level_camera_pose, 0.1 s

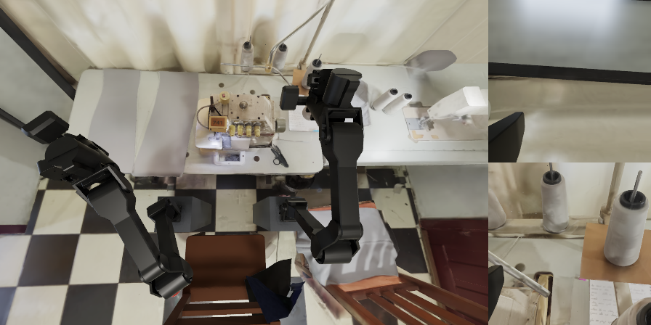R 215 487 360, -1 52 85, 100 0 2, 86. L -440 465 205, -80 10 60, -2 -99 15, 71. Camera 812, 5 96 26, 100 -5 0
R554622340499552585600500502086 L390616301420510560498401515071

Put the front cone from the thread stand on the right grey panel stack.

L387616297417510554501402520071
